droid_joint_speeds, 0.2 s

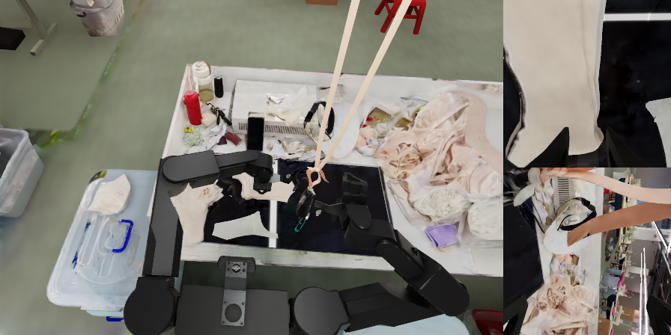R joints -81 75 33 -132 -60 40 82, 343 -296 326, 94 1 -35, 35 -1 94, 99. L joints 100 -3 -109 69 99 -28 -74, 473 -63 65, 0 -1 -100, -100 2 0, 29. Camera -104 -29 1082, 55 1 -83, 6 -100 2

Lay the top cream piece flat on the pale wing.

[0.00, 0.00, 0.00, 0.00, 0.00, 0.00, 0.00, 0.01, 0.00, 0.00, 0.00, 0.01, -0.02, 0.02, 0.02, 0.70]
